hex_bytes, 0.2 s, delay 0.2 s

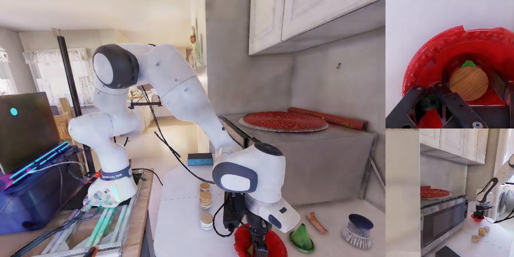R 170 505 360, -3 100 1, 21 0 98, 58. Camera 523, -1 28 96, 100 5 0

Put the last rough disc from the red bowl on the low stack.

7F58047FE8088027FB543
